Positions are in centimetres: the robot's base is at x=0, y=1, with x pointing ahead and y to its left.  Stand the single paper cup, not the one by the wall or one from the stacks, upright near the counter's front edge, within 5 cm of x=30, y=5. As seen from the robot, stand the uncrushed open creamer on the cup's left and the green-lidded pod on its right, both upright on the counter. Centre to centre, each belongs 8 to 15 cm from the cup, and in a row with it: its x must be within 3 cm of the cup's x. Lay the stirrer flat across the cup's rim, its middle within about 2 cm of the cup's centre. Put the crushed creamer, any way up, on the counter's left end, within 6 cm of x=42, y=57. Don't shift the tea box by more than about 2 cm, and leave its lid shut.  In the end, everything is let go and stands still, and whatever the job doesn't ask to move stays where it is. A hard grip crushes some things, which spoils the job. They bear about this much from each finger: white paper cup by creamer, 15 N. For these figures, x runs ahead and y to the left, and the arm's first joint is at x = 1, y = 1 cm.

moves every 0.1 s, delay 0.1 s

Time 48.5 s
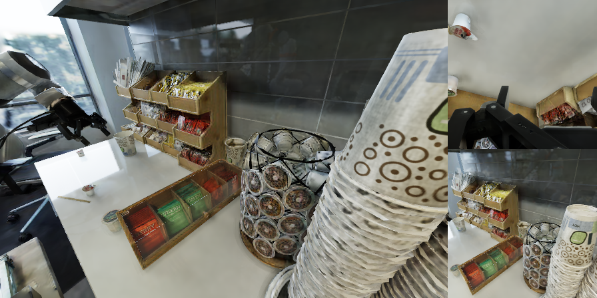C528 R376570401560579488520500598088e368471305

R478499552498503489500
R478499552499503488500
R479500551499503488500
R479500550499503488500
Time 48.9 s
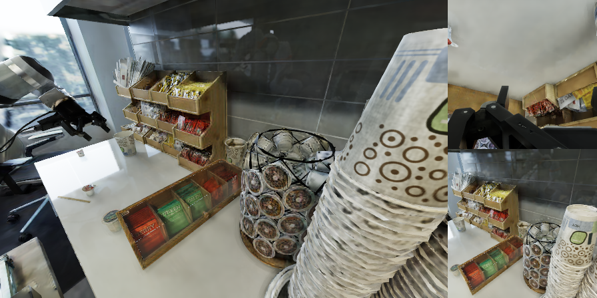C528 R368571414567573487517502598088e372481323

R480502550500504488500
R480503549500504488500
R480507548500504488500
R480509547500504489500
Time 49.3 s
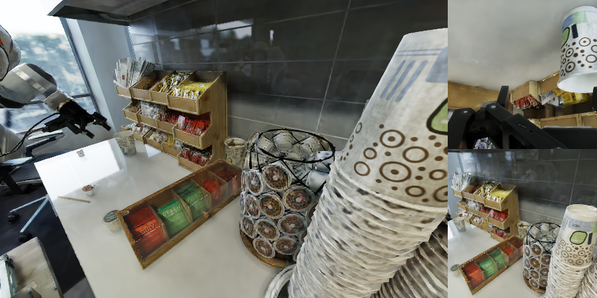C528 R361574426573567487516501599088e366494336

R487505535500504491500
R491506531500504492500
R495505528500503493500
R497503528500503493500
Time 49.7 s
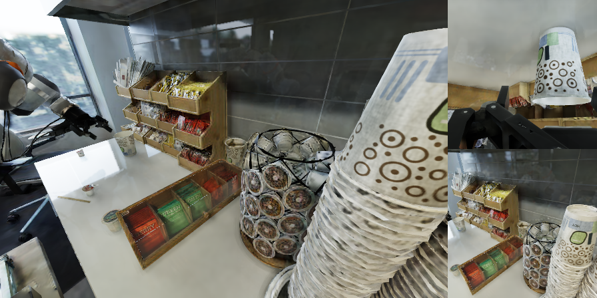C528 R356580435577563486516502599088e358506345

R498499521501503494500
R503498515501503494500
R508497509501503495500
R512495507501502495500
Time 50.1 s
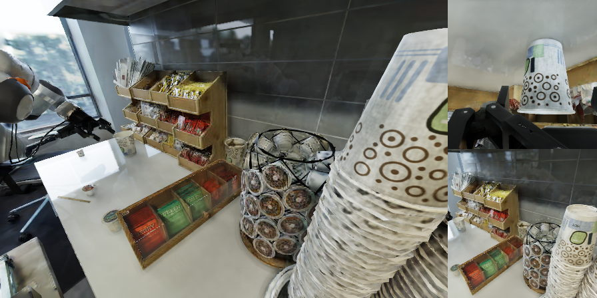C528 R355584439577562485517502599088e354513348

R513494505502502494500
R513494505502502495500
R512495506502501495500
R512495506502501495500
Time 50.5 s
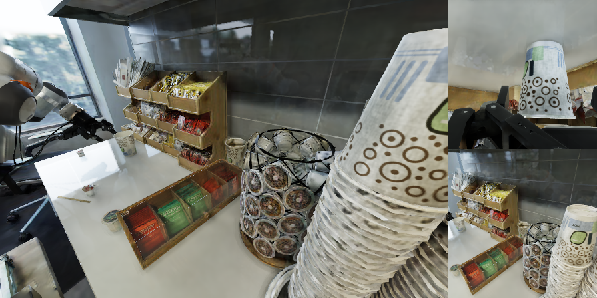C528 R357586439578561484518503598088e354514349

R512496506503501495500
R510494507503500495500
R508492507503500496500
R506491507503500496500
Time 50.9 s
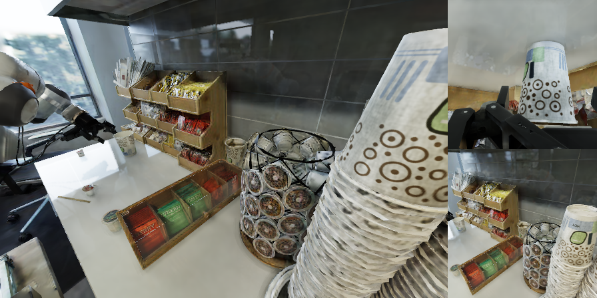C528 R359587439578560483519504598088e355515349

R505490507503500496500
R505490507503500496500
R505490507503500496500
R504491506503500496500
R502493504502500497500
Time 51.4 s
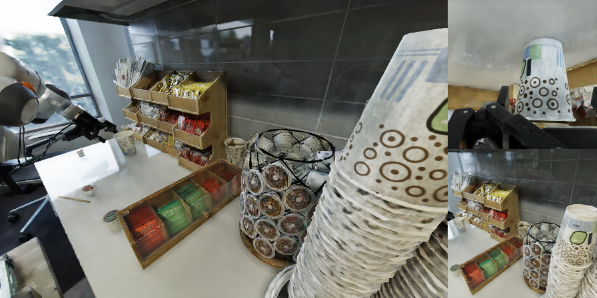C528 R360586441579559484518502598088e355515349

R500495502
R499497500
R499498499
hold
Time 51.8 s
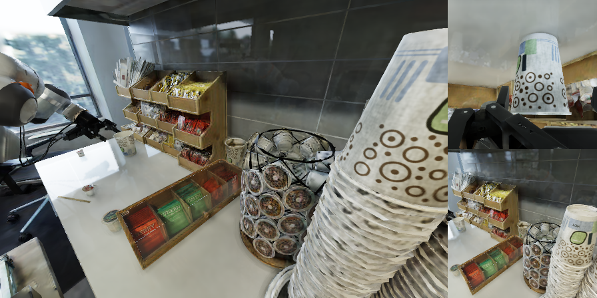C528 R360585442580558485518500598088e354515349

R501500498
R501500498
R501500498
R500500498
R500500498
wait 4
R509506497
R518511495
R527517493
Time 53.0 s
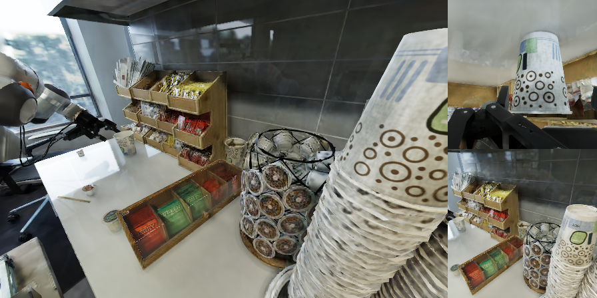C528 R361585441581557484519501598088e355515349

R532520492
R525515494
R519511495
R514508496502498501500
